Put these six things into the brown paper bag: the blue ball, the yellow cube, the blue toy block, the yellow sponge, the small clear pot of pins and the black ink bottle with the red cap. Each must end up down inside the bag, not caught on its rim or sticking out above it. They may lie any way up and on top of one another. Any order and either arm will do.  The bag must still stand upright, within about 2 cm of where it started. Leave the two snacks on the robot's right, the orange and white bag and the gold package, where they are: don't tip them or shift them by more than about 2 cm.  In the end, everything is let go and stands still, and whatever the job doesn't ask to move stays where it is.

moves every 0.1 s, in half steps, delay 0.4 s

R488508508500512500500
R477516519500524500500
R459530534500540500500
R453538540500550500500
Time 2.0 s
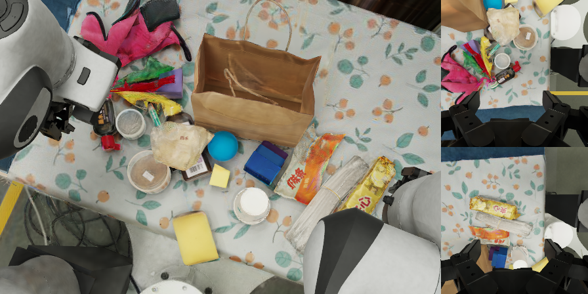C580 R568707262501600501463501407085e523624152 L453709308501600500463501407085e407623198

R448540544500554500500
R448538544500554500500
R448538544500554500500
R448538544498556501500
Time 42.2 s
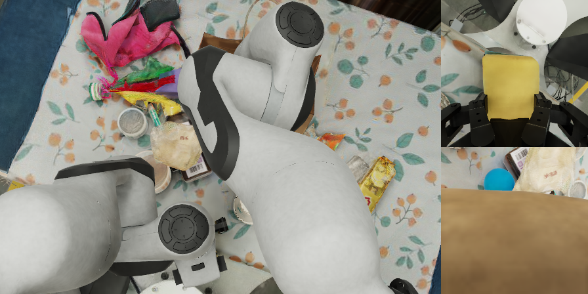C580 R512752325475597501405475518042e533626224 L494779258500600500404500472053e441619241

R516380492500500481500 L494366506493494492490e352506338
R517380494498500482500 L487380524486490484490e367520388
R518382498498500484514 L471424557476482474490
R514382497499500485514 L468450571472476469490
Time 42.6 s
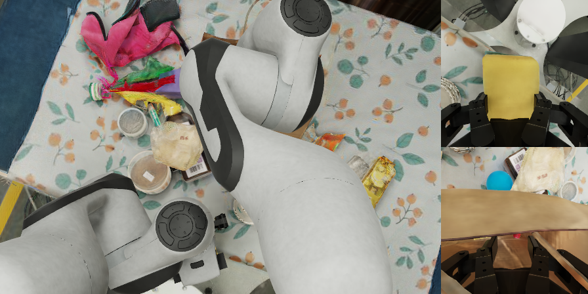C580 R514736325478598502404478518042e533622218 L494766260500600501404500471053e430617226

R508380497499496490511 L467450575471474466490
R503378497499494496500 L468446573473474465490
R476388504498492501500 L471444574472474463490
R450402509500490500500 L470448576472474463490
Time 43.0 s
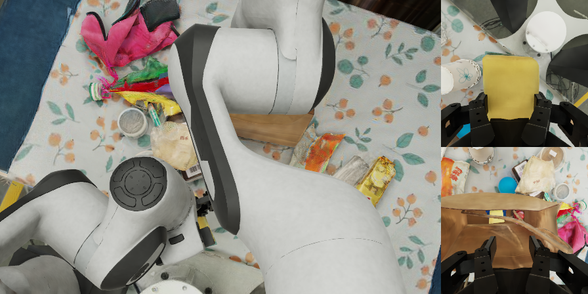C580 R516708325490599502402490517055e534618207 L489745271521597487412513455053e409620207

R407438518499490498500 L470450578470474464490
R389464522499492498500 L472454584471474466490
R398486523499494498500 L475460585473476465490
R412484522499496498500 L476462587473474465490
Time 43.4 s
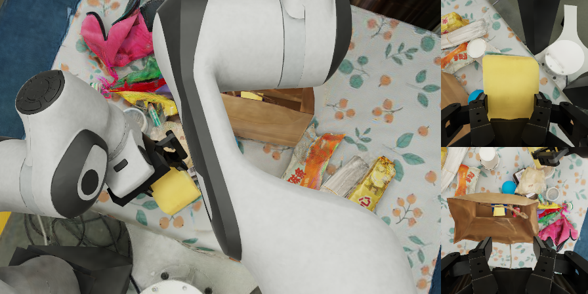C580 R509685326490599501401490510056e533618207 L483733286549583476428523434053e406619212

R443484514499496498500 L474466590473474465490
R459488510 L476468593473474465490
R487496505 L485466590473474465490
L492466586473474465490
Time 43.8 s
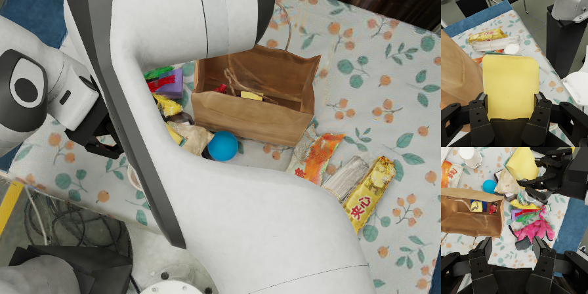C580 R488681330490600500401490505056e529621213 L477724304574562473450524417053e409617225

L509458569473474465490
L521454560473472465490
L535452541476476468490
L538454531480478473490
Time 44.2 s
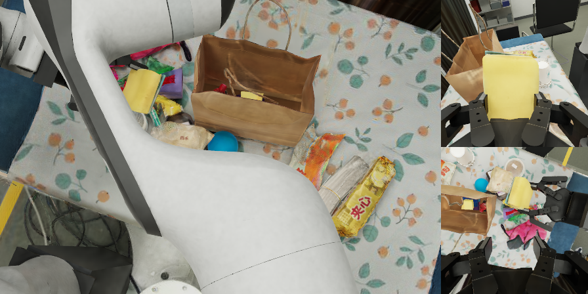C580 R484680331491600500401491504056e527622216 L474716322591536480473515405053e414616241

L533468516485484482490
L524480508490488489490
L511492502494494496490
hold
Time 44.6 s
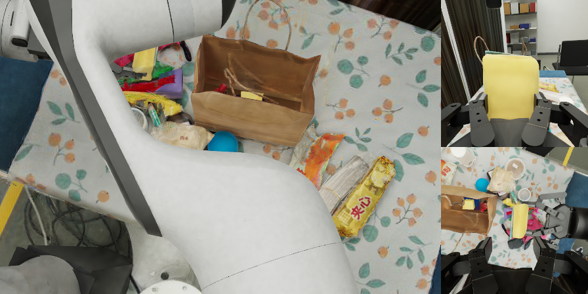C580 R485680331491600500401491504056e527622216 L480707329599514491490504401053e417617247

hold
hold
R497522499
R497544499
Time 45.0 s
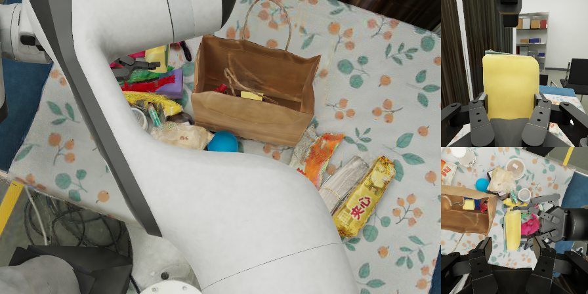C580 R485680330491600500401491504056e527622216 L483704330600508495495500400053e417617246

R495562498
R496560499
R496542499
R497528499
R498512501500500500460
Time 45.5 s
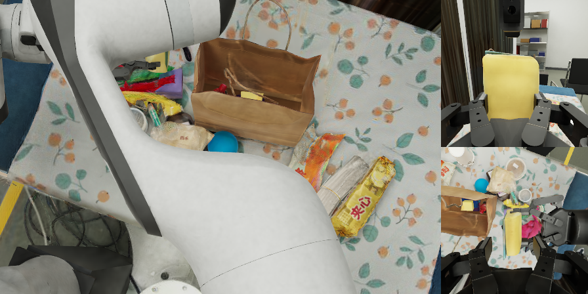C580 R484689330491600500401491505056e527622216 L483704331600509495495500400053e417617246

R500504500500500500460
R498498501500500500460
R498498501500500500460
R498500501500500500467
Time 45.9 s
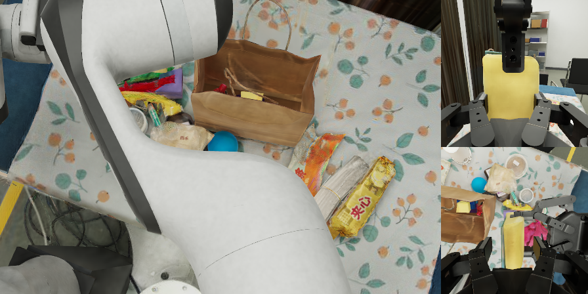C580 R484695330491600500401491505048e527622216 L483704331600509495495500400053e417617246

R498500501500500500476
R498500501500500500482
R498500501500500500482
R498500501500500500482 L498498501500500500532
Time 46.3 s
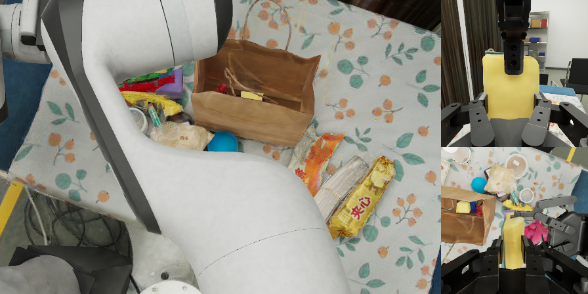C580 R484695330491600500400491505018e527622216 L483704331599509495495500400053e417617246

L498498501500500500532
L498498501500500500532
L497500499500500500524
R529496498 L485498499508508506515
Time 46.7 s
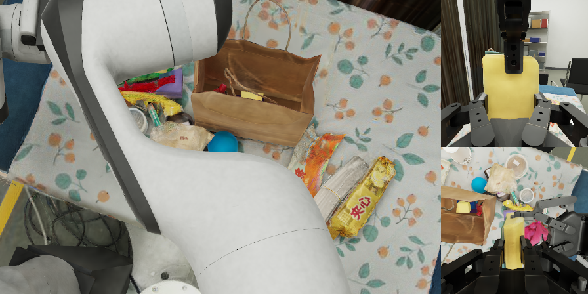C580 R484695330491600500400491505018e527622216 L483704331599509496496500400053e417617246

R550492493499504498490 L470498500515516514506
R586488485499508496490 L454500501523524522500
R599486480500508494490 L448506497527530529500
R615490477500510494490 L456520490530534532489
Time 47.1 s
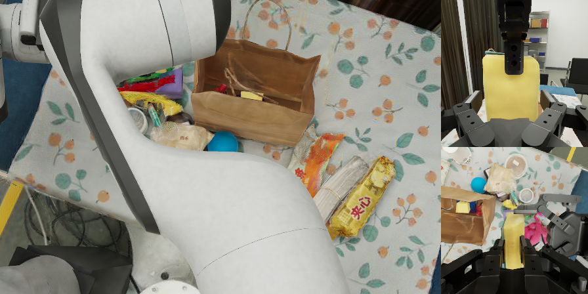C580 R486694330492600500401492506018e528621214 L482705330599512492492504400085e417617246

R622494474499510492490 L464530487532534531489
R620514475499510490490 L476548479532534531492
R612530475500510489490 L482558474532532531500
R569580484499504485490 L487560475533532533500
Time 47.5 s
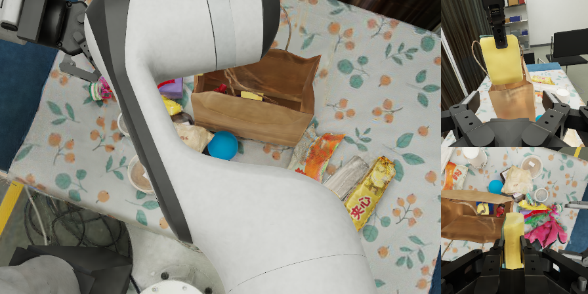C580 R505692327495600500401495512018e531619210 L473706330592532478471518406082e416617246

R533614492498500482490 L487558475532532531500
R504636499496498482490 L486560473532534531500
R509632501497500484490 L484560474534534530500
R518620498497500486490 L486560473535532532500
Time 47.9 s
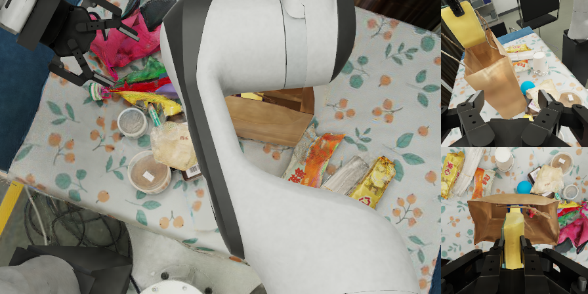C580 R528698322503600499402503519018e534618206 L469717325575558467444528422073e417616244

R516620497497500486490 L487558475535532532500
R509610497498500488490 L488560477532532531500
R510596499497500491490 L488562483532532531500
R510566499498500494490 L489564487534532530500
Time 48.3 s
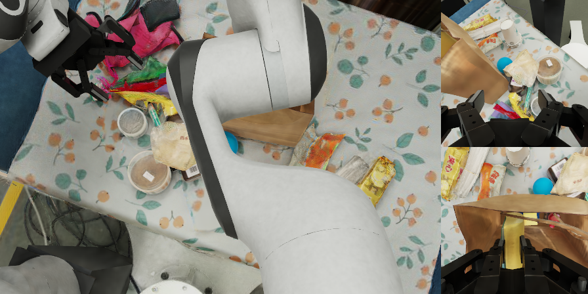C580 R530726322515599495403516518018e533621214 L465730320550580468420529447073e417616240

R508552499499500496490 L492562488535532532500
R504536499 L493558492531530529500
R501530497e483508512 L495552498528528526500
R499514498500500500528e480504505 L496538501519518519500
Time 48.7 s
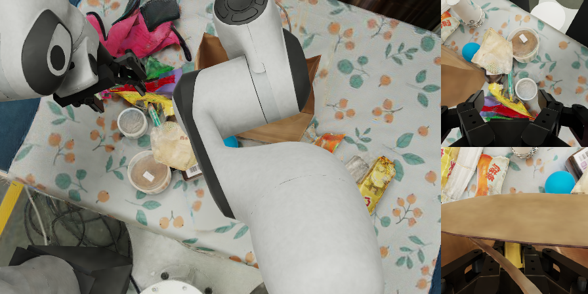C580 R532747321522597492404523517018e532625223 L463744316520596483404516478073e418615235

R497504499500500500528 L497528503514510514500
R497498499500500500528 L498510505508506506500
R504498499500500500519 L499504503
R501500497500500500510
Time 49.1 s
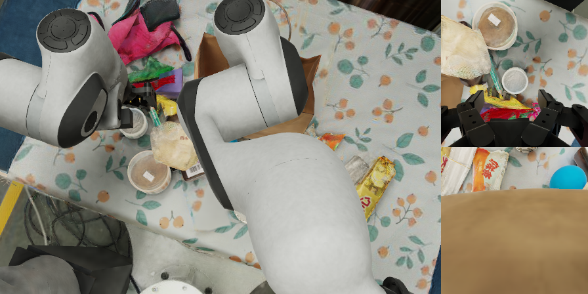C580 R532753321523597492404524517018e530627226 L462753315503600497400503496073e420615235

hold
hold
hold
hold
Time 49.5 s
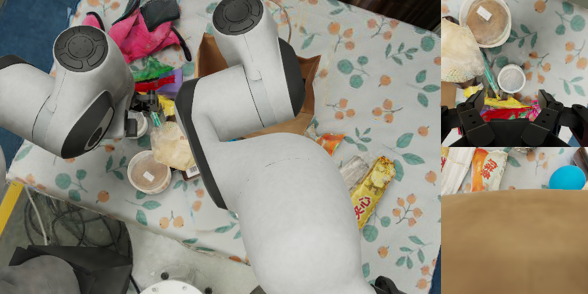C580 R532752321523597492404524517046e529627226 L462754315500600500400500499073e421615237

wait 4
R499472503
R497444503
R491400503503500508500
R486382503507498513500
R485374501506498517500
R485374501504500518500
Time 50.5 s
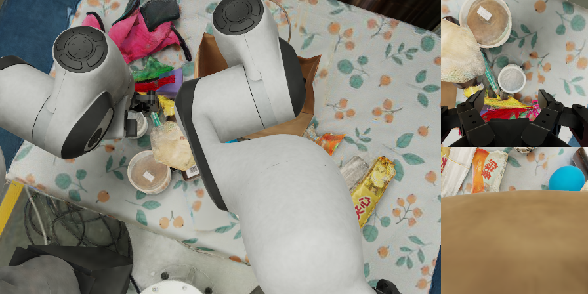C580 R532747321523597493404524518046e530625222 L462754315500600500400500499073e421615236

R496392472505496521500
R510408439511490524500
R522462393516488526524
R518498377518486528524
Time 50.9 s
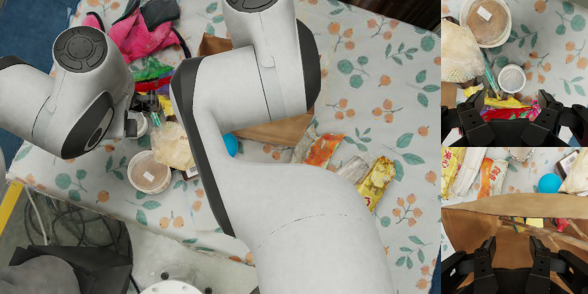C580 R529718322511599499402511518046e535619205 L462754315500600500400500499073e421615236

R506548379519482529520
R497566395522480533512
R480596448522482533500
R465618491521484531500
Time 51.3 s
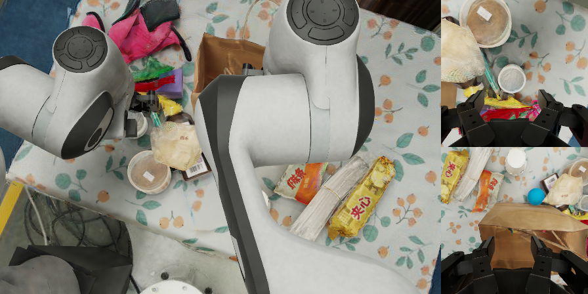C580 R532710304495600508401494511058e541616186 L462754315500600500400500499073e421615236

R457630528520484527500
R458628532518484528500
R463608528518486526500
R465600527518486526500e421508638
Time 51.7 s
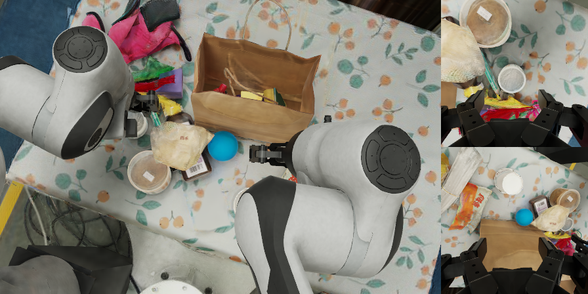C580 R528731291469593521405470493070e547617176 L462754315500600500400500499073e421615236

R477584525517490517500e406512618
R480572522514492514500e406516599
R486540520510496509500e445514560
R495508510
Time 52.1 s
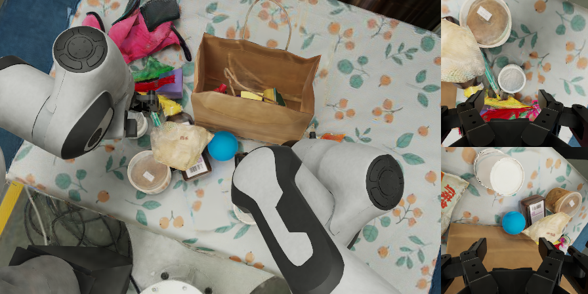C580 R522748294455586525411458483070e545617195 L462754315500600500400500499073e421615236

R498488505
R500494500
hold
hold
